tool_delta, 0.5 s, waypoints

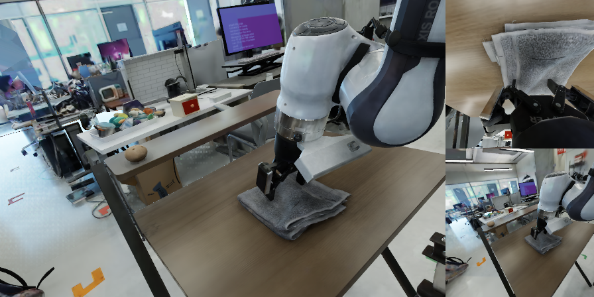R 71 343 491, -17 95 28, -89 -3 -46, 82. Camera 357, -8 40 91, 98 20 0

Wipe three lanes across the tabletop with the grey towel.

R592479490504512502499
